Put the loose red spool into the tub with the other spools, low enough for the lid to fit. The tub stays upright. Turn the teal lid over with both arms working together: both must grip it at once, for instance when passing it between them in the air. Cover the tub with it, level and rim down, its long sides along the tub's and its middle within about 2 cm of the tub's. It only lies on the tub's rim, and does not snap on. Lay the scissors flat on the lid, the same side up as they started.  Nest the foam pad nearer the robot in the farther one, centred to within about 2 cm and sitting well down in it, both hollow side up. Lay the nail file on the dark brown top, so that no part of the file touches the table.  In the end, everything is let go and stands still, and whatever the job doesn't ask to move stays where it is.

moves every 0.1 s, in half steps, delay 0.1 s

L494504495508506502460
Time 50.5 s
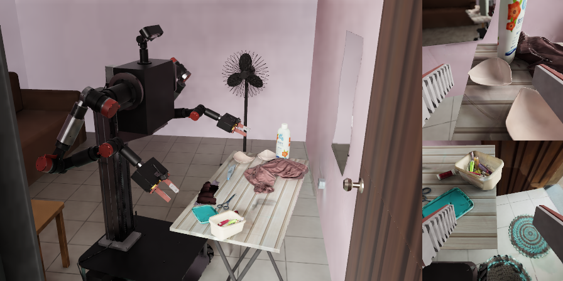C520 R465680601573562474466501406070e345660629 L553678785588537469466501406070e424666835

R498502504 L488508488516512503460
R498502504 L477518478532522506468
L465526470549532510480
L458528467557538511492
L457530464558540512500
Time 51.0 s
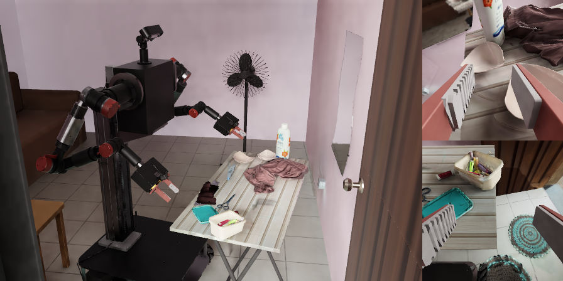C520 R465680601573563474466501406070e345660629 L544686778574559467441533426030e440667842

L458530463558540512500e622516513
L460528463560540513500e628518485
L459526465561542511500
L460524463558542512500
L463524465555536510500
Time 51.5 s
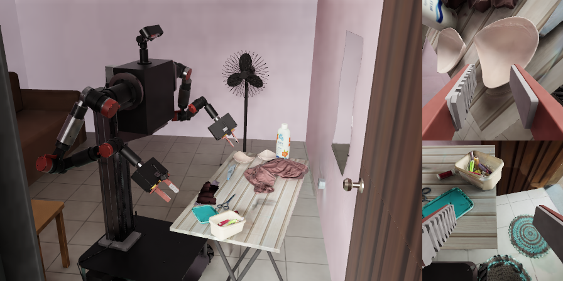C520 R465680601573563474466501406070e345660629 L533693771556581482418551476029e465671838

L467522467550534510500
L476514476534526507500e518512424
L486506482521516503500e487512443
L489506490510506502500
L498500495
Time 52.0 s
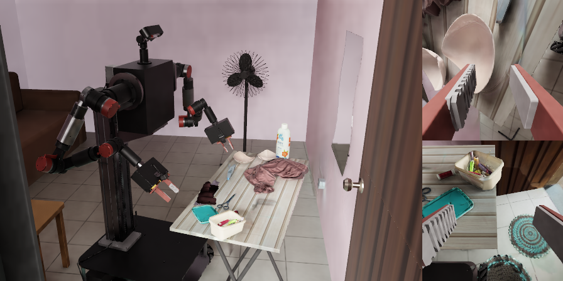C520 R465680601573563474466501406070e345660629 L528697765548588496413548507029e475673823

hold
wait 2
L504510497498504499500
L512522497497506501500
L519536498499506502500
L526546497e474504512
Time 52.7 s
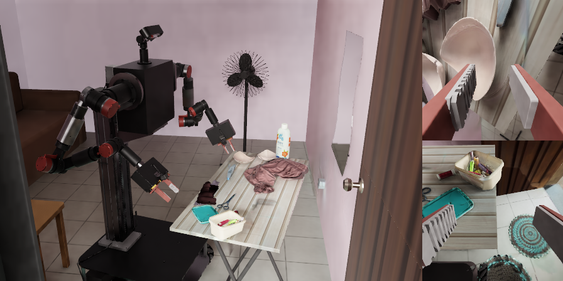C520 R465680601573563474466501406070e345660629 L531701765548587494413549509029e474673824

L520536496e473506501
L511524496
L505512498500502500471
L501504498500502500471
L500500500500500500481
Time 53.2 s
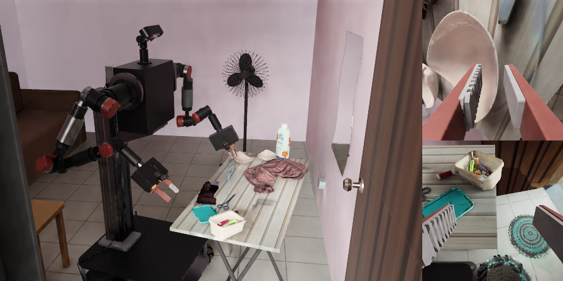C520 R465680601573563474466501406070e345660629 L534707764548587493413549510004e472674826

L498500499500500500493
hold
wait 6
L500486500
L500472500
L503446499
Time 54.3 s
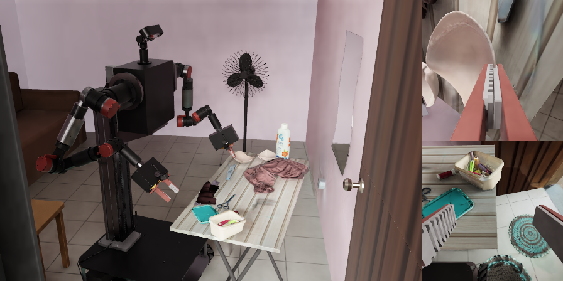C520 R465680601573563474466501406070e345660629 L534705765548588494413548510001e474673825

L506426501
L536444513498504499500
L562466523500508500500e538486504
L572484530500508500500e535484519
L577498529498508499500
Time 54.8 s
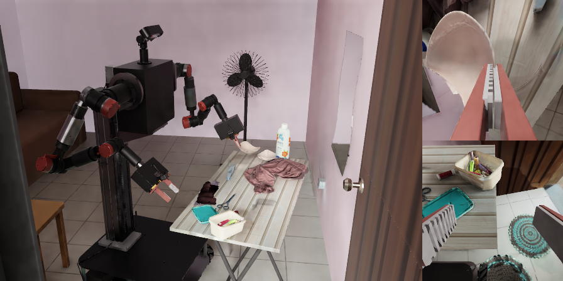C520 R465680601573563474466501406070e345660629 L545692769547588491414548514001e483671823

L579502530500508500500
L579500530500508500500
L576500531500508500500
L574502530500508500500
L556500522
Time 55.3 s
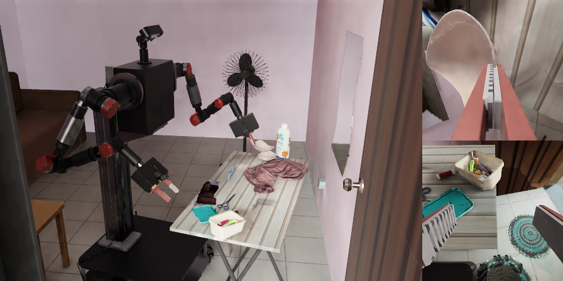C520 R465680601573563474466501406070e345660629 L566693777546588487415548522001e491665831

L535498514500504500500
L515500505
L504500502
hold
hold
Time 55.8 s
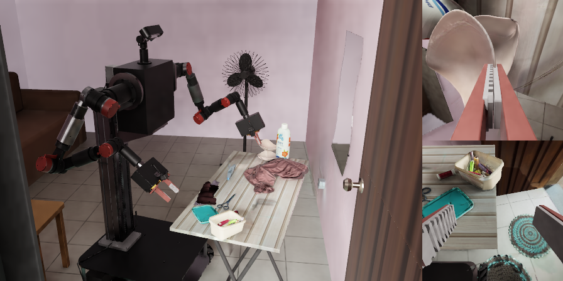C520 R465680601573563474466501406070e345660629 L570693779546588487415548523001e494663834

L502512496500498500500
L503524495500494500500
L500538496
L500548496
L498538499
L500522500
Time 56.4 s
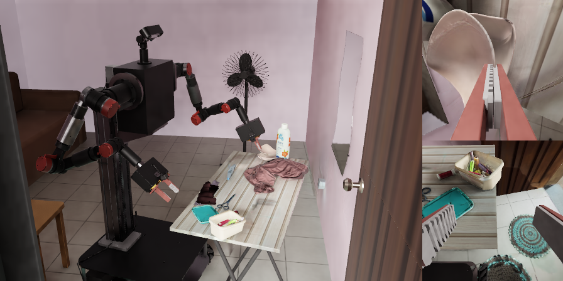C520 R465680601573563474466501406070e345660629 L571703778547588488415548521001e491665833

L500510500500500500518
L500502500501500498518
L500500500500498500511
hold
hold
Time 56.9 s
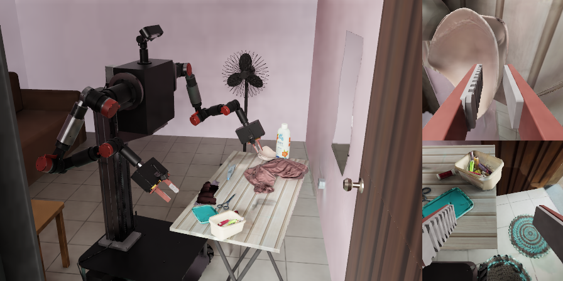C520 R465680601573563474466501406070e345660629 L571704778547588488415548521018e490665833

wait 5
L495488502
L490476502
L471460491496502505500
L454448481493504510500
L438474449487506523526
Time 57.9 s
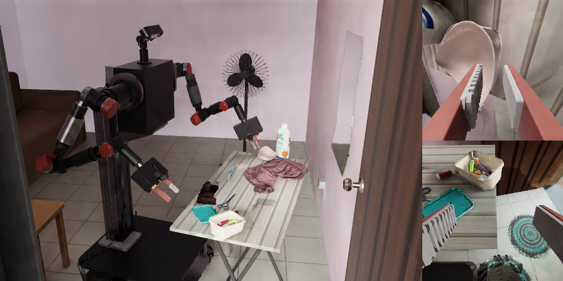C520 R465680601573563474466501406070e345660629 L563695775540590483412543521023e491665829

L425502420480506533526
L422510412478508534516
L423512411478508534500
L423512411479508536500
L422512412477508535500
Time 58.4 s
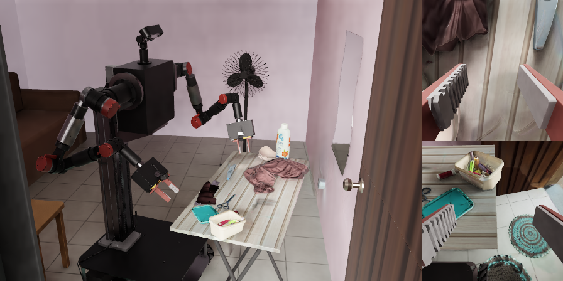C520 R465680601573563474466501406070e345660629 L543698753511593465404519521044e492667820

L431510421478506532500
L437508431482506529500e493504472
L457504451489506519500e497502483
L476504471493504510500
L489502486
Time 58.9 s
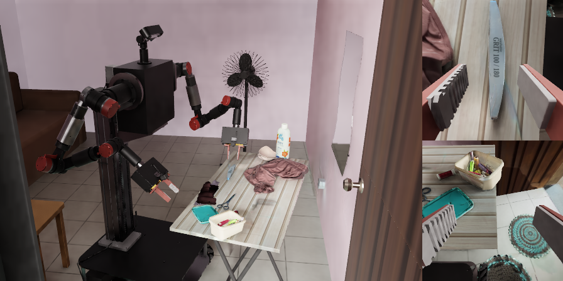C520 R465680601573563474466501406070e345660629 L529700737489587452403501524044e490668812

L497500496
hold
hold
L499516497
L498534495500498500500
L494554493
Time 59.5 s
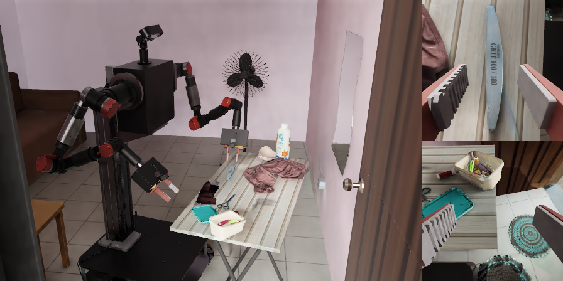C520 R465680601573563474466501406070e345660629 L529703736489587451403500523044e488669812

L493566490
L496550494
L497530496
L499514497501500503466
L500504500501500503466
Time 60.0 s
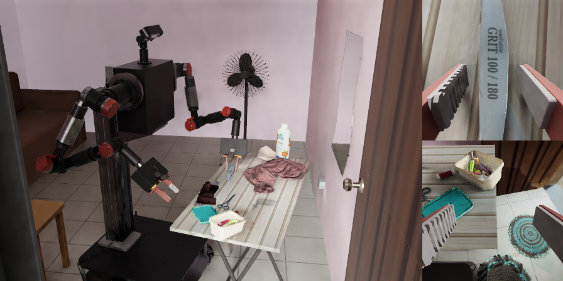C520 R465680601573563474466501406070e345660629 L528715735488587452403499523034e484671812

L500500500500500500476
L500500500500500500489
L500500500500500500490
L500500500500500500490
hold
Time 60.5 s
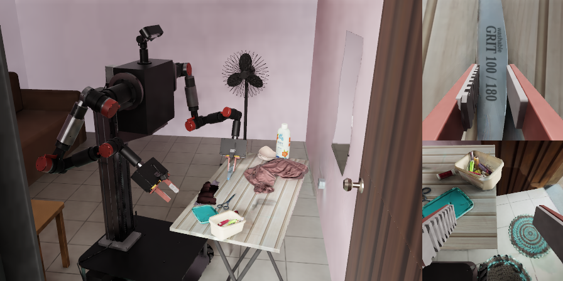C520 R465680601573563474466501406070e345660629 L528714735488587452403499523021e485670811

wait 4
L500484500
L500470500
L500440496
L495414491
L477434450
L458464412499502497490
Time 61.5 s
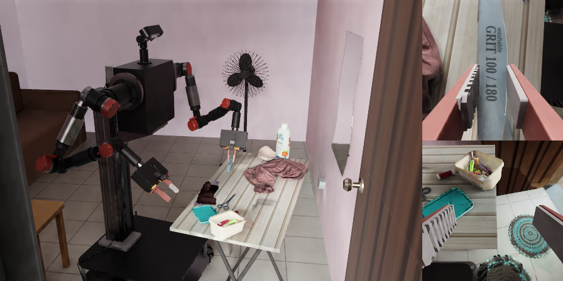C520 R465680601573563474466501406070e345660629 L526700730488587452403499523021e487669806

L445484395498504499490
L444498390
L444502390500504500490
L442500389
L443500387
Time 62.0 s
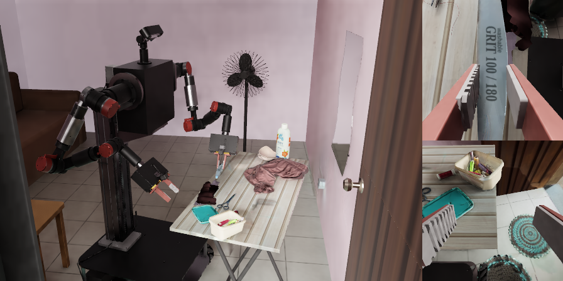C520 R465680601573563474466501406070e345660629 L510699701486587452403499526021e484666787

L443500387500504500490
L448500398
L453500407
L467498434
L479496459498502499490
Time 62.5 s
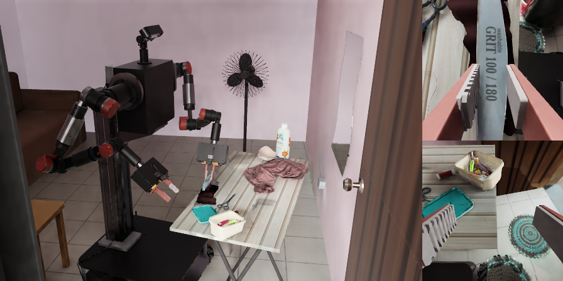C520 R465680601573563474466501406070e345660629 L497699675485587452404499528021e480661771

L491500482
Le508498502
Le510498502
hold
hold
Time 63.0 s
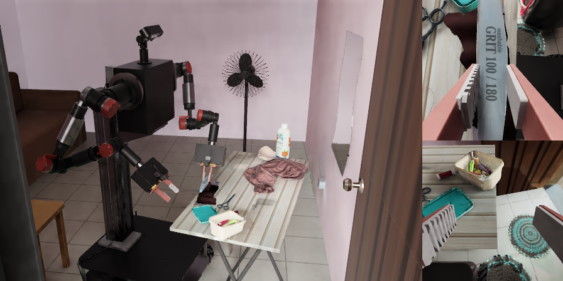C520 R465680601573563474466501406070e345660629 L496699673485587452404499528021e481659769

hold
L504508495502504501490
L510520493503506499490
L507534494
L502544496
L501532498
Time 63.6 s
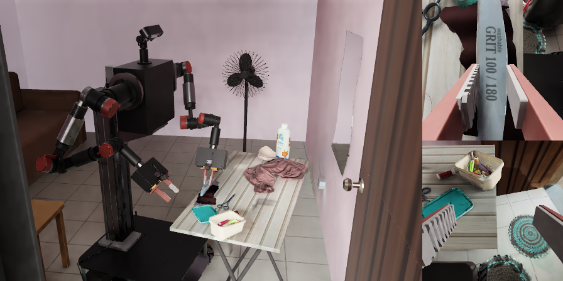C520 R465680601573563474466501406070e345660629 L497706671484587453405499531021e481659768

L502520501
L502510501500502500516
L500502500500502500516
L500500500500500500509
hold
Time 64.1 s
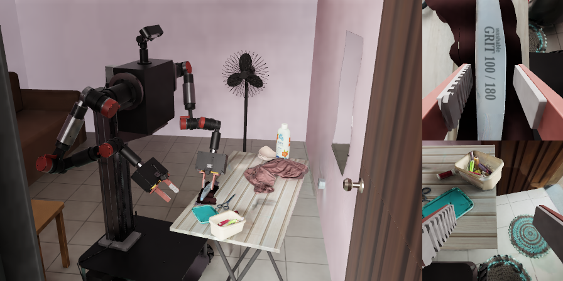C520 R465680601573563474466501406070e345660629 L497709672484587453405499531036e481660769

hold
hold
hold
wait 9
R514504504505506504472 L501482503
R527508508509512509472 L501464507
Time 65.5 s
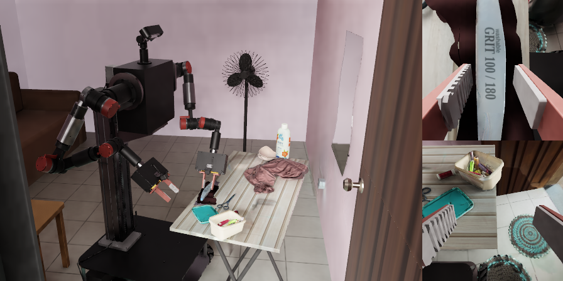C520 R466682601570566473463501407054e359665632 L497706672484587454405499531036e482659770

R560514517518526513482 L510432525
R588522524526538521493 L518406542
R609520531531542523500 L535422567
R618522536535546525500 L549448589
R619524538536548528500 L538470571
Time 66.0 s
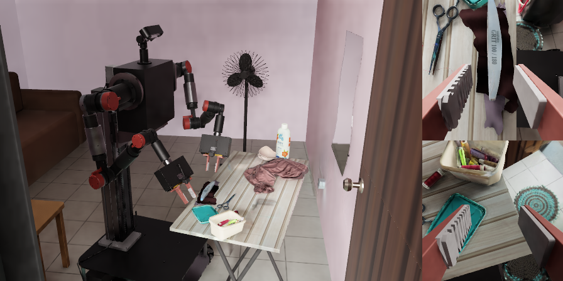C520 R491690608541587472428512431043e407670641 L505688688484587453405499531036e486659773

R619524538535546530500 L523482541
R619524538535546530500 L509492519
R617524537533546529500 L502500505
R607520535530542525500
R596518532529538523500
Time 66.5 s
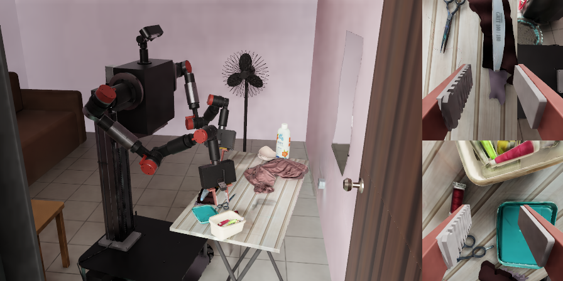C520 R518698618509599490405505469043e447652643 L507686692484587453405499531036e489660776

R568512521521526516500
R541502511511514510500
R518500504505506504500
R504498500
hold
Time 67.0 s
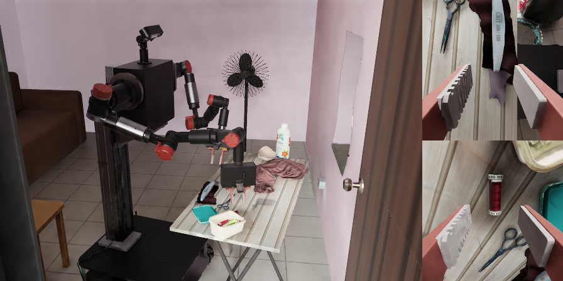C520 R529699622500600500401500483043e461635636 L507686692484587453405499531036e489660776

hold
R501512498
R501522498
R496540498
R495556497
R496556498
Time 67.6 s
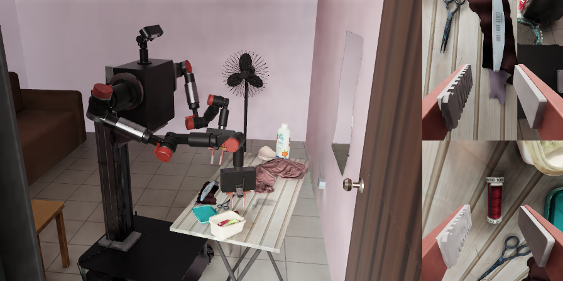C520 R529709621500600500402500482043e460636635 L507686692484587453405499531036e489660776

R498550499
R500532500
R499520502
R500510500501500498466
R500502500500500500466
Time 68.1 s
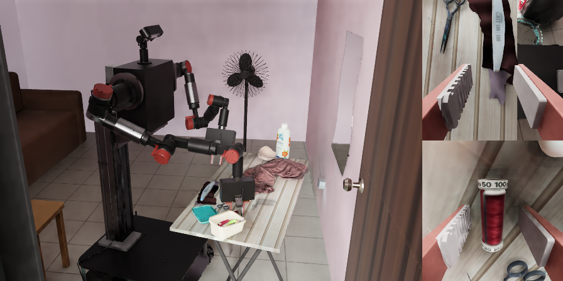C520 R529715621500600500402500483032e459638634 L507686692484587453405499531036e489660776

R500500500500500500477
R500500500500500500489
R499500502500500500490
R500500500500500500490
hold
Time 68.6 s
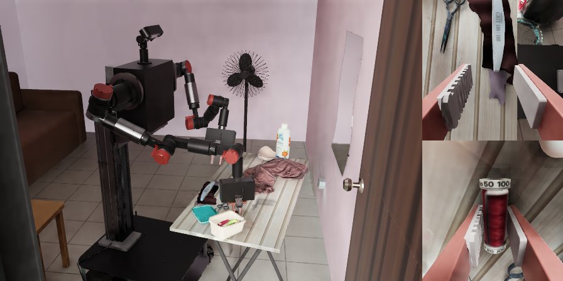C520 R529715621500600501402500483019e459638634 L507686692484587453405499531036e489660776

hold
hold
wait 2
R500484500
R500468500
R500436500500502500490
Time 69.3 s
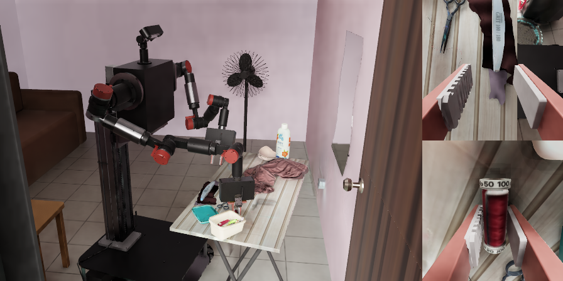C520 R528711620499600501401500484019e459637634 L507686692484587453405499531036e489660776

R499408497500504500490
R489420473500530500490
R476440451500558500490
R470468442500566500490
R467494438500568500490
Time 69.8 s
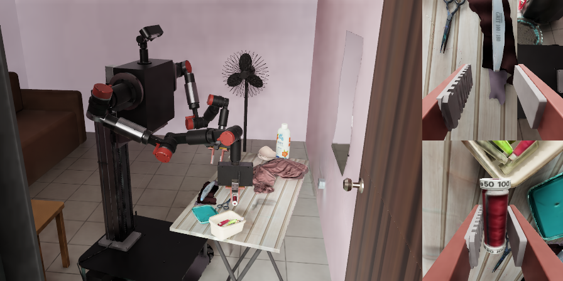C520 R524694612501600501402500520019e460637634 L507686692484587453405499531036e489660776

R467502438500570500490
R467500438500570500490
R469500444500564500490
R473500445500560500490
R480502462500542500490
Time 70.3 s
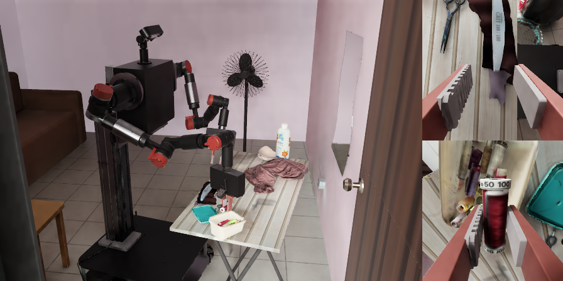C520 R516694596501600501434500575019e457639630 L507686692484587453405499531036e489660776

R489500477500524500490
R493500490500510500490
hold
hold
hold
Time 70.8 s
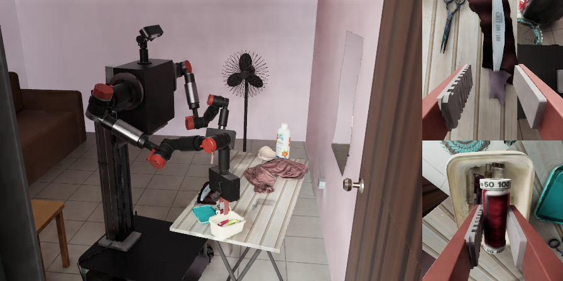C520 R514695593501600500443500582019e456641628 L507686692484587453405499531036e489660776

hold
R501514498
R500528496
R497544496500502500490
R497554496
R497542501
R500526500
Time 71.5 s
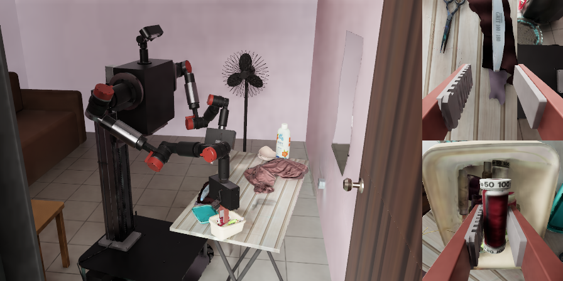C520 R514705593501600501443500582019e455643628 L507686692484587453405499531036e489660776

R500512500502500501514
R500502500502500501510
hold
hold
hold
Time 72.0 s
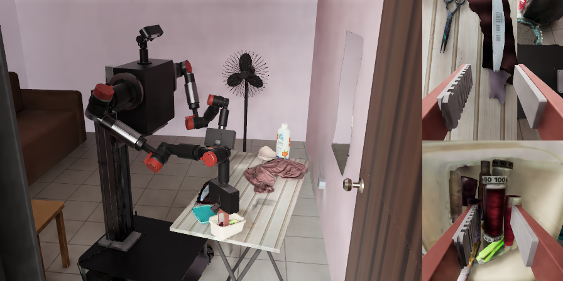C520 R514707593500600501443499582029e454643627 L507686692484587453405499531036e489660776

hold
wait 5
R500486500
R500472500
R500442509499492497500
R500418518497484496500
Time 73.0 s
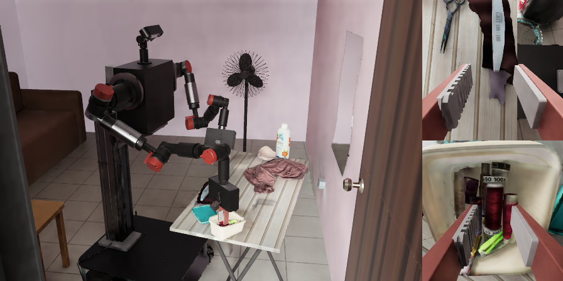C520 R513700592500600501442499581029e454644629 L507686692484587453405499531036e489660776

R501446545496462489471
R499482568495442482471
R494508579495438482481
R495516577495438482494
R496524575495438482500
